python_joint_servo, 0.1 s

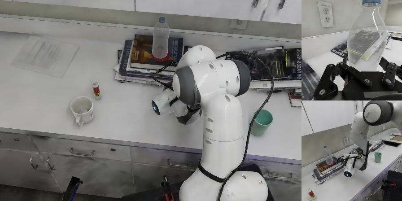R joints -8 35 5 -125 -107 102 -22, 558 -256 88, 29 -95 -14, -96 -29 0, 88. Camera -272 295 1300, 55 -15 -82, -27 -96 0
arm.servo_j([-0.136, 0.616, 0.088, -2.183, -1.875, 1.778, -0.380])
arm.gripper.move(0.088)

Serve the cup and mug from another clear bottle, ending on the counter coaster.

arm.servo_j([-0.137, 0.599, 0.092, -2.183, -1.870, 1.786, -0.395])
